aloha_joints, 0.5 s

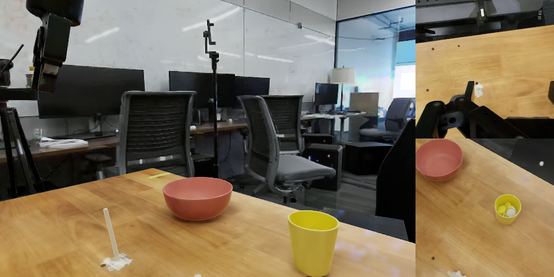R joints 10 -20 9 -143 10 112 17, 346 151 295, -21 5 -98, 7 100 4, 88. Camera 253 -354 280, 64 76 -14, 76 -65 -2
[0.177, -0.351, 0.154, -2.488, 0.179, 1.959, 0.303, 0.99]

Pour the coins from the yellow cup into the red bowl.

[0.133, -0.192, 0.120, -2.433, -0.290, 2.057, 0.173, 0.99]
